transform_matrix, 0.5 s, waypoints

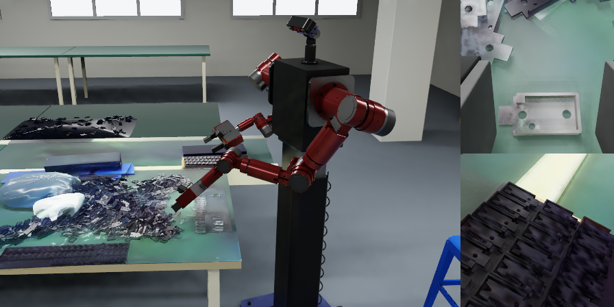R 280 -428 94, 91 2 -41, 14 -95 28, 78. L 566 57 41, 51 -49 -71, -70 -72 0, 34. Camera 953 1674 855, -33 -88 -34, -94 35 0
right matrix: 0.381 0.143 0.913 0.280 0.313 -0.949 0.018 -0.428 0.870 0.279 -0.406 0.094; gripper: 0.078
left matrix: 0.509 -0.696 0.507 0.566 -0.491 -0.718 -0.493 0.057 0.707 0.002 -0.707 0.041; gripper: 0.034

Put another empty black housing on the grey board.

left matrix: 0.514 -0.689 0.512 0.578 -0.486 -0.725 -0.488 0.043 0.707 0.002 -0.707 0.017
